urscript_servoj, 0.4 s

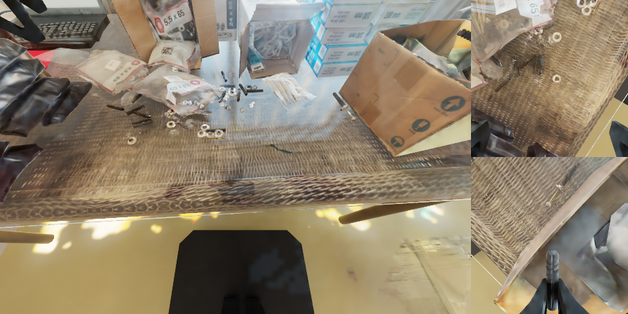R joints -129 68 117 -96 -109 31 89, 497 -357 217, 10 14 -99, 83 -56 0, 8. L joints 130 -64 -112 104 113 -22 -89, 481 290 248, 11 -18 -98, -87 -49 -1, 99. Torso joints 140. Base. Camera 219 26 332, 50 0 -86, 0 -100 0
servoj([-2.2484, 1.1947, 2.0489, -1.6736, -1.8992, 0.5365, 1.5582]) # right
rq_move(234) # right
servoj([2.2695, -1.1209, -1.9580, 1.8088, 1.9795, -0.3891, -1.5516]) # left
rq_move(3) # left
set_torso([0.140])
set_base([0.000, 0.000, 0.0000])

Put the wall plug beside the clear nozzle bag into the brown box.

servoj([-2.2732, 1.2039, 2.1350, -1.5176, -1.8990, 0.7103, 1.5615]) # right
rq_move(255) # right
set_base([0.000, 0.000, -0.0003])
